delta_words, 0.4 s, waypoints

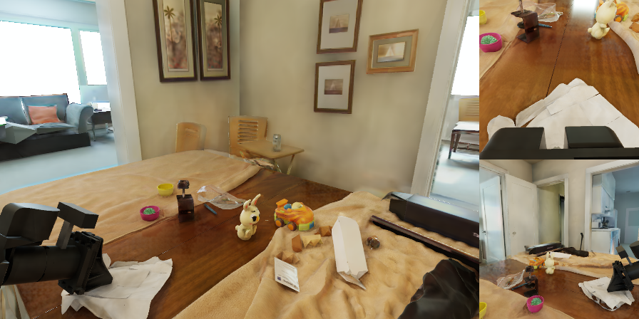R -274 406 476, 48 48 73, 84 -1 -54, 0. Camera 437, 0 29 96, 100 0 0

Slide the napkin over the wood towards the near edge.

R right 48 down 1 away 70 tipnear 2 cw 1 tipleft 2
